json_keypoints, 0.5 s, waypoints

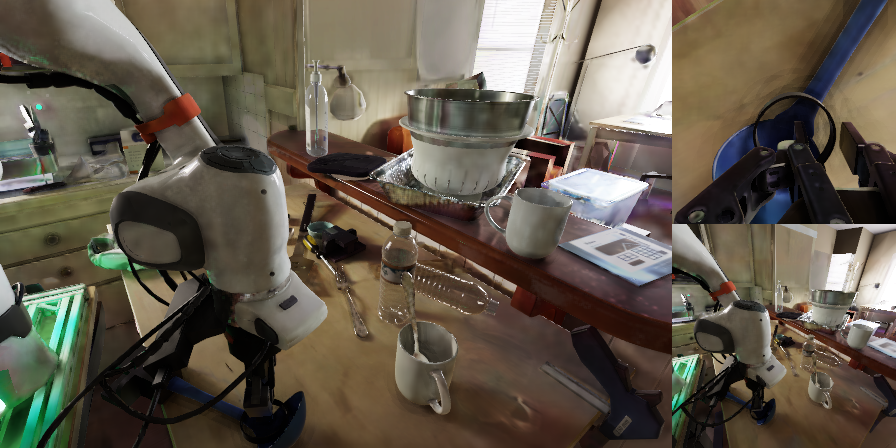R 362 -260 32, -1 0 -100, 33 94 0, 28. Camera 303 -600 474, 39 80 -45, 90 -43 1
{"arm": {"points": [363.5, -260.3, 152.5, 354.3, -282.5, 32.5, 370.2, -237.7, 32.4]}}

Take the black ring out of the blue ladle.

{"arm": {"points": [363.5, -252.9, 151.9, 354.7, -275.0, 31.9, 370.4, -230.0, 31.9]}}
